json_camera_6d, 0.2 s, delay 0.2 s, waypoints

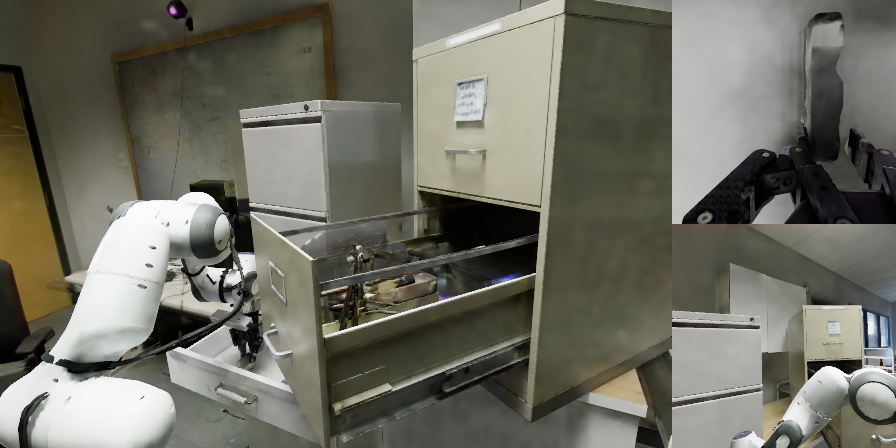R -281 430 1193, -2 99 16, -88 -9 47, 37. Camera 589, -5 -97 -24
{"arm": {"position": [-0.281, 0.430, 1.193], "rotation": [-0.475, 0.129, -0.871, -0.880, -0.094, 0.466], "gripper": 0.037}}

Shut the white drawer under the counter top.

{"arm": {"position": [-0.282, 0.385, 1.184], "rotation": [-0.477, 0.135, -0.868, -0.878, -0.101, 0.467], "gripper": 0.037}}
